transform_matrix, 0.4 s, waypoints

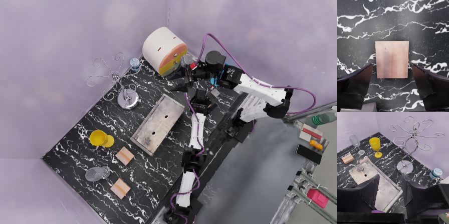R 392 -108 386, 67 73 -15, 74 -68 0, 49. L 239 -251 41, -9 -63 -77, -99 15 0, 88. Camera 207 161 1056, 16 -23 -96, -79 -62 1
right matrix: 0.100 0.737 0.669 0.392 0.106 -0.676 0.729 -0.108 0.989 -0.002 -0.146 0.386; gripper: 0.049
left matrix: -0.118 -0.989 -0.094 0.239 -0.758 0.150 -0.635 -0.251 0.642 -0.004 -0.767 0.041; gripper: 0.088

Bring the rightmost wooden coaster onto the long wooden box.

right gripper: 0.050
left matrix: -0.116 -0.988 -0.098 0.243 -0.759 0.152 -0.633 -0.249 0.640 0.001 -0.768 0.024
